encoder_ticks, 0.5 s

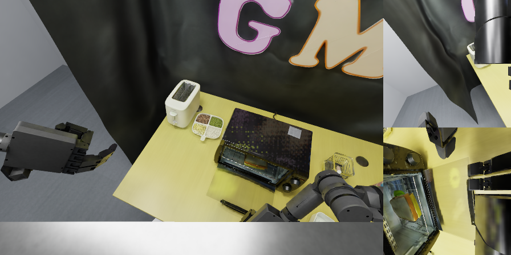R joints 129 -57 4 110 74 -61 91, 165 -289 108, 70 -30 -65, -4 -92 38, 49, tips -107 -44 148, -125 -94 147, -104 -114 146, -51 -80 41, -34 -101 42. L joints -102 -63 -128 111 -89 -132 -44, 354 402 364, 90 29 -33, 29 -96 -4, 163, tips -105 6 160, -199 182 118, -177 207 118, -47 84 40, -29 104 40. Torso joints 30. Base. Camera 36 0 850, 59 0 -81, 0 -100 0
3519,1395,2092,3300,2887,1357,3088,49,-107,-44,148,-125,-94,147,-104,-114,146,-51,-80,41,-34,-101,42,891,1333,593,3314,1030,547,1542,163,-105,6,160,-199,182,118,-177,207,118,-47,84,40,-29,104,40,30,0,0,2048

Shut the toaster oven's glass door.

3517,1393,2084,3291,2925,1340,3073,47,-107,-44,148,-125,-94,147,-104,-114,146,-52,-80,41,-35,-101,42,891,1333,593,3314,1030,547,1542,162,-105,6,160,-199,182,118,-177,207,118,-47,84,40,-29,104,40,30,0,0,2048
